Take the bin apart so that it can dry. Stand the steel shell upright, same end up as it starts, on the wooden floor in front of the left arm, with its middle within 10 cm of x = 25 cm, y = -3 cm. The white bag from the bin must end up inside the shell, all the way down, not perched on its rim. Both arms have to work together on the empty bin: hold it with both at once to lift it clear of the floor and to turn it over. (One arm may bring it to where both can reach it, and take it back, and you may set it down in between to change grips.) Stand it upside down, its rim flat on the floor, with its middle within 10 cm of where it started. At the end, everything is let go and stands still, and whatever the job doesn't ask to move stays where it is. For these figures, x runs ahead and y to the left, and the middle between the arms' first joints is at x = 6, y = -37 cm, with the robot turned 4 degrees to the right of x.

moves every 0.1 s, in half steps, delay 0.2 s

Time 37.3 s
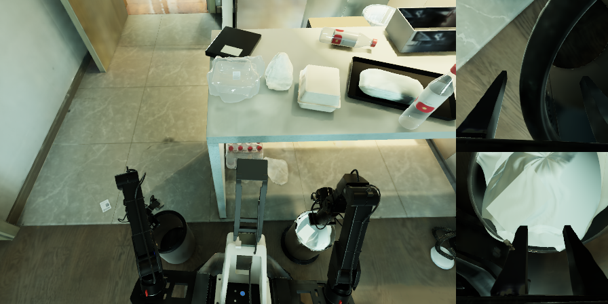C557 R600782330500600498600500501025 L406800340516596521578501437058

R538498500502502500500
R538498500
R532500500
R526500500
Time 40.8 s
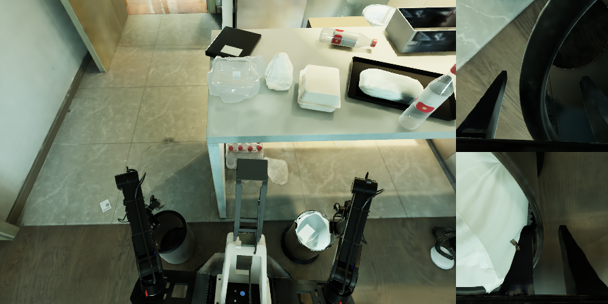C557 R625801325499600500599501486017 L406800340516596521578501437058

R498516502
R498510502500500500483
R498504502500500500483
R502502502500500498495
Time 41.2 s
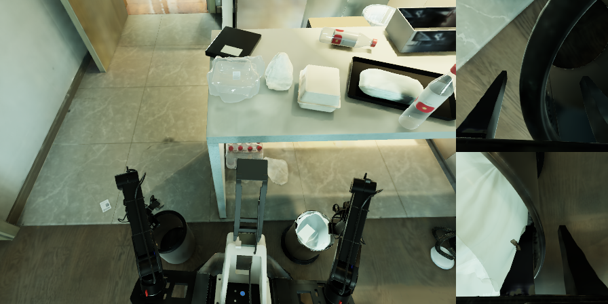C557 R625803325500600500599500486017 L406800340516596521578501437058

hold
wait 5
R492472504
R482444509500496500496
R481444509
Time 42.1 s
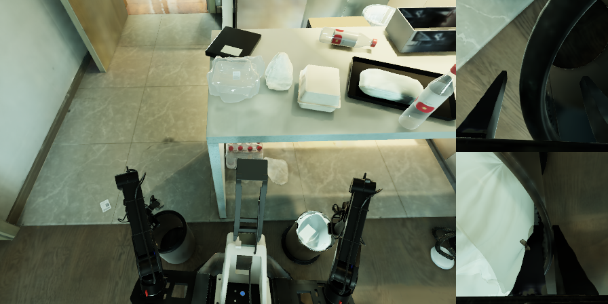C557 R625804325499600500599501486005 L406800340516596521578501437058

R461462524504486506496 L500470494
R444478531502478506496 L497442486
R440482528500476506496 L495432488500496502500
R432486532502474506496 L513442489498492502500
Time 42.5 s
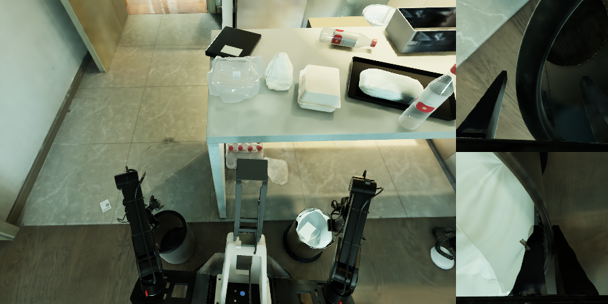C557 R622797327503600499599497490005 L406797338516597520578500437058

R428490536502474504496 L535450486496492502500
R438490534504478506496 L537462488498494500500
R434490528504488508496 L552476491496492500500
R429490520502494506496 L564486490494488502500
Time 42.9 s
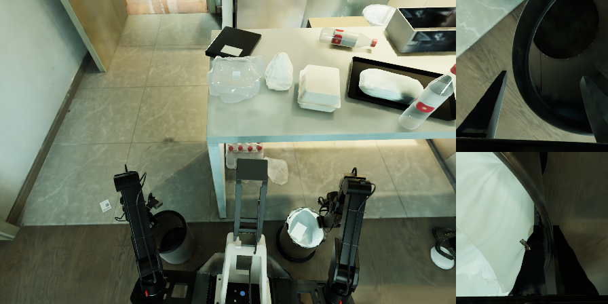C557 R613796331504600497600497505005 L408787336514597519581500441058

R429490518500492506496 L572490490494492500500
R425490516500494508496 L572490494496492500500
R425490516502496506496 L576492494496490502500
R427490516502496506496 L578494493496494500500
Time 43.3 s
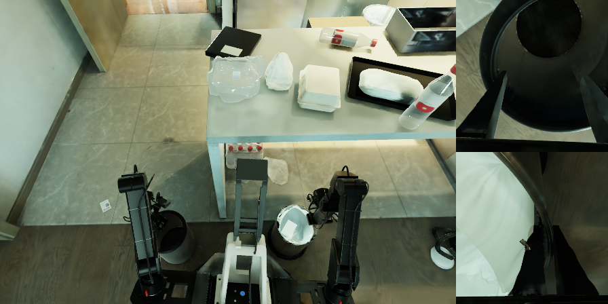C557 R601796336503600498599498510005 L418783334511598516586499449058

R425492516502496506496 L580494491494494498500
R421494515500496506496 L580494491494490500500
R427494512500496506496 L576494494494492500500
R431502512500496508496 L576492498496494498500
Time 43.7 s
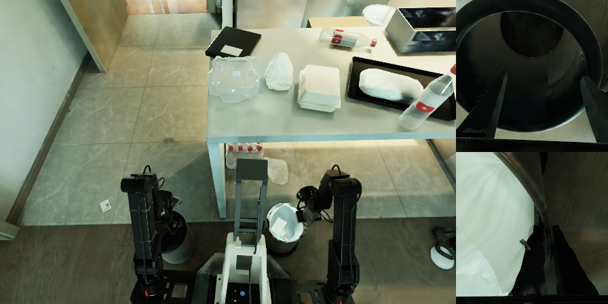C557 R588796339503600499599497510005 L433782331506599512592499460058

R437512514500496506496 L578492497496492500500
R443516513500498506496 L578494495496492500500
R460516506500498506496 L580494495494492498500
R474516504500496506496 L580496493494492500500
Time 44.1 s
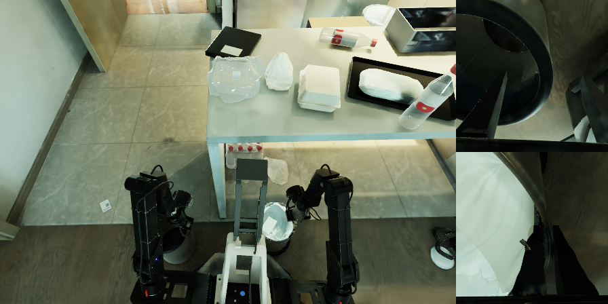C557 R577798341503600499599497511005 L447781330503600509595500469058

R484518503 L582494495494492500500
R486512503 L582496495494490500500
R488506505 L582496497496490500500
R492504500 L584496497496490500500
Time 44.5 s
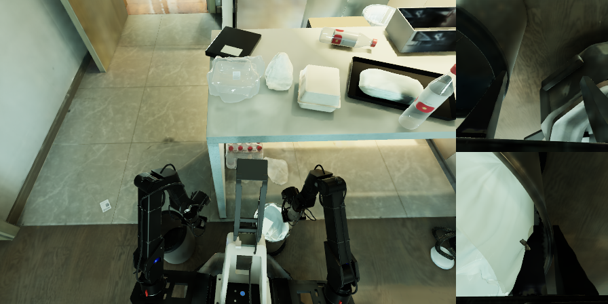C557 R574803341502600498599498511005 L461780328501600504598500478058

R492500500 L556498499
R496498502500500502516 L556500503498496498466
R498498502500500502516 L564502504498490500466
R500498502500498502511 L583502507500488498480
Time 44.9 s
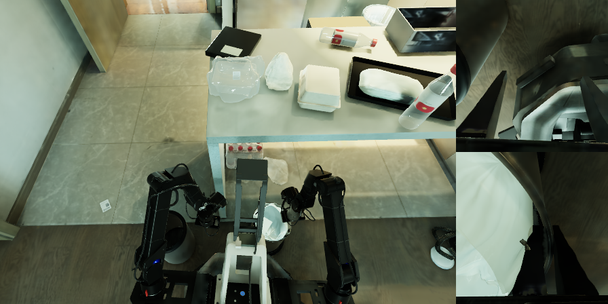C557 R573804342502600499599499511005 L474779327501600502599499484058

L554502503500494500500
R498494498 L554502505500494500500
R498490498 L565502508498490500500
R498486498 L583502513500490498500
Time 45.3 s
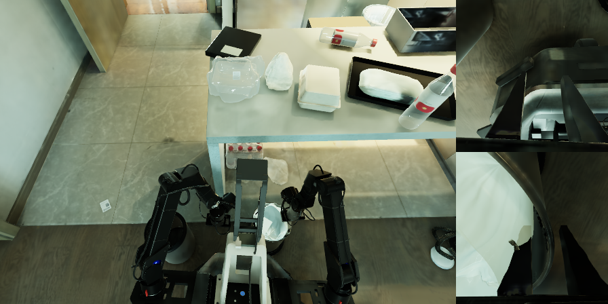C557 R573804342501600499599499511019 L486780328499600500600501493025

R498488498 L554502507502494498500
R500466498 L556504507502494498500
R504444496 L565504508500488500500
R502430502 L583504511502488498500
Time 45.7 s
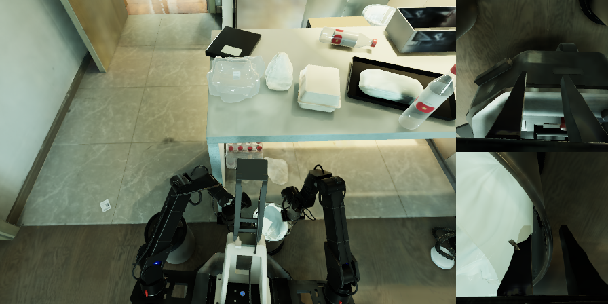C557 R574803342501600499599499511019 L497780330499600500600501500025

R512438497 L581504507500490498500
R526446494 L581504509500490498500
R528458492 L569504510500490498500
R548470491 L567502508502490498500
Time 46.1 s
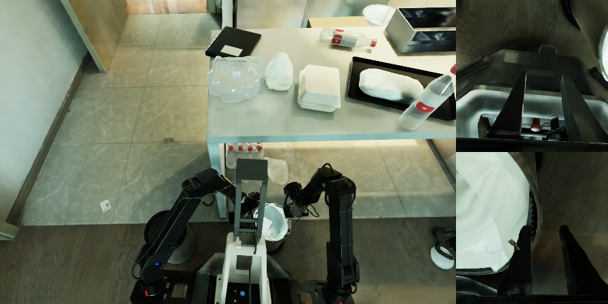C557 R575792343501600500599499512019 L511781331499600500600501509025

R559482489 L560502506502490500500
R561488488 L556502505502494498500
R548490491 L542502504500496498500
R538492494 L530500504
